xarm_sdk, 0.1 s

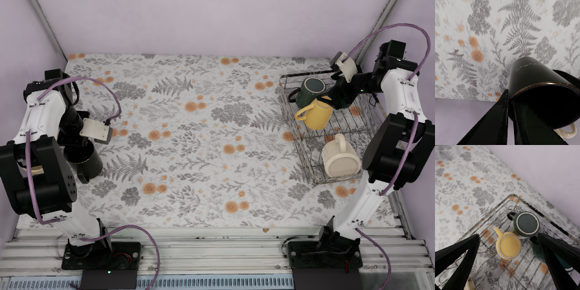R 453 -341 204, 49 52 -70, 78 -62 8, 92. L 296 380 127, 8 1 -100, -100 3 -8, 7. Camera -187 37 939, 51 -5 -86, -1 -100 4
right.set_servo_cartesian([453.1, -340.6, 204.0, 173.8, -45.4, 55.7])
right.set_gripper_position(842)
left.set_servo_cartesian([296.3, 379.8, 126.7, -175.3, 0.7, -91.7])
left.set_gripper_position(64)

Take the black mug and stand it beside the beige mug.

right.set_servo_cartesian([453.8, -355.4, 172.4, 181.2, -39.7, 44.3])
right.set_gripper_position(850)
left.set_servo_cartesian([279.8, 376.6, 121.9, -178.4, -0.1, -96.7])
left.set_gripper_position(0)
